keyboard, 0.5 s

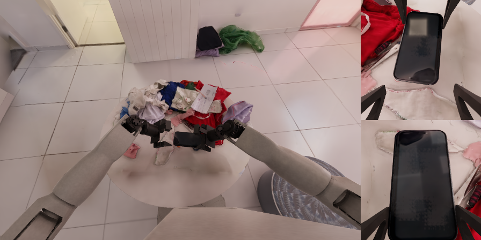R 79 729 269, -62 78 7, 14 2 99, 83. L -68 695 276, 71 71 0, 0 -1 -100, 89. Base. Head 0 62. Camera 845, -2 88 47, 100 2 0

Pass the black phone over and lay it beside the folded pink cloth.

R> a14 r3 w5 q5 x41
